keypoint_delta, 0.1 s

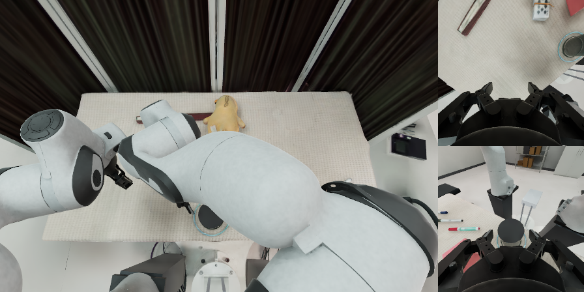R -30 709 84, 39 65 -65, -86 1 -51, 85. L -291 675 171, 0 100 0, 71 0 -70, 85. Camera 848, 1 93 36, 100 -2 0

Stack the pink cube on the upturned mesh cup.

R502496499502498498502498498 L500500500503500497497500503
